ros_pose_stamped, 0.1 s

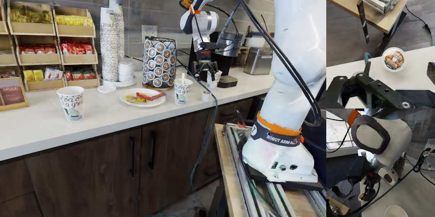R 407 188 100, -46 -27 -84, -51 86 0, 85. Camera -521 286 376, 89 11 -45, 17 -98 9
pose: {position: {x: 0.4071, y: 0.1885, z: 0.0997}, orientation: {x: 0.252, y: -0.927, z: 0.073, w: 0.269}}
gripper: {position: 0.0847}

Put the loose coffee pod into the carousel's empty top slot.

pose: {position: {x: 0.3965, y: 0.1824, z: 0.0760}, orientation: {x: 0.253, y: -0.926, z: 0.073, w: 0.269}}
gripper: {position: 0.0760}
